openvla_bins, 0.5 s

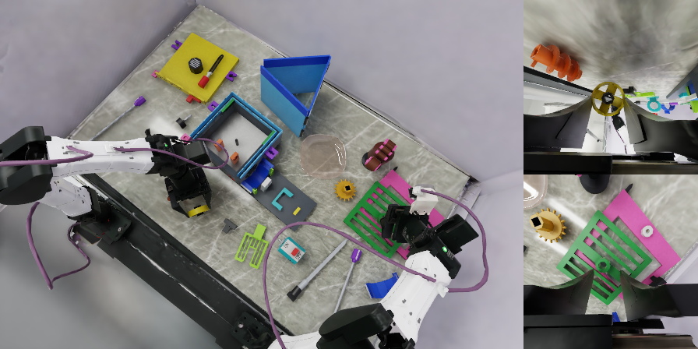R 374 130 812, 0 -40 92, 100 2 1, 55. L -187 96 836, 14 58 80, 92 -37 10, 62. Camera 883, 0 -25 -97

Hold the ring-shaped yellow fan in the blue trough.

128 128 128 128 128 128 165 128 130 132 120 127 126 142
